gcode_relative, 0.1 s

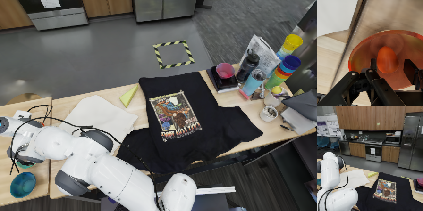R 488 690 54, 30 17 -94, -49 87 0, 47. Camera 3 42 1092, 48 -6 -88, -12 -99 0

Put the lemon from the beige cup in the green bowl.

G91 G1 X7.0 Y-17.3 Z15.6 A-0.2 B0.6 C-0.8 S46.9
